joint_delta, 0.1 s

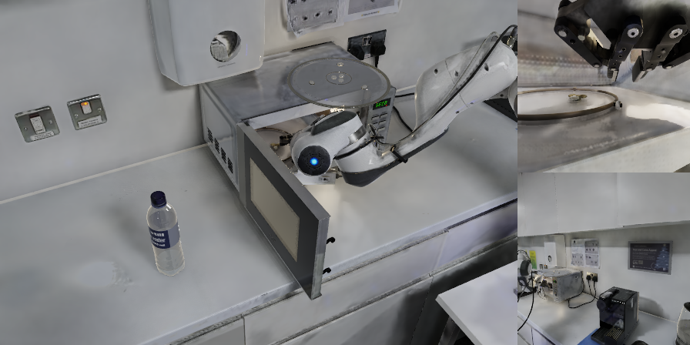R joints 43 38 10 -89 -82 114 120, 628 454 84, 82 -36 -44, -40 -92 0, 27. Camera -357 1013 877, 71 -31 -63, -40 -92 -1

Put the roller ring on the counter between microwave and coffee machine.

R494519503525508513487506
